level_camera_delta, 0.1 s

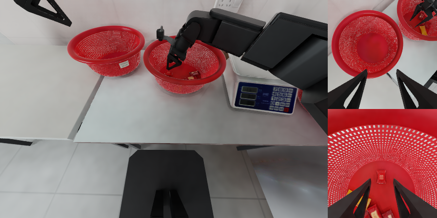R 31 280 412, -42 90 10, 20 -2 98, 52. L -304 105 374, 36 86 35, 70 0 -72, 66. Base. Camera 348, 1 87 49, 100 -1 0

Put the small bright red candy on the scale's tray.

R499528499498499500499 L500500500500500500499
